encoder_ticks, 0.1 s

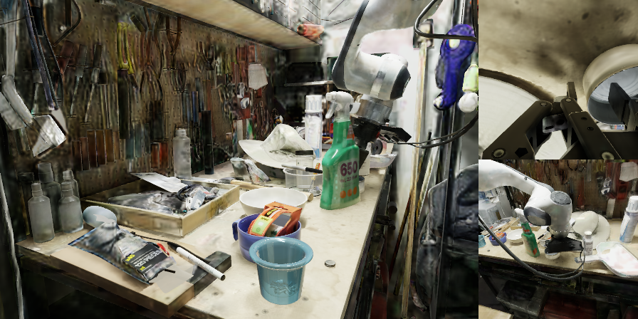R joints -6 37 -50 -107 61 120 -110, 462 -440 28, 31 19 -93, -38 92 6, 40. Camera 311 474 257, 47 -86 -19, -88 -47 -3
1984,2465,1475,826,2738,3418,800,40

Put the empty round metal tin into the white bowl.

1988,2459,1475,815,2739,3430,797,40
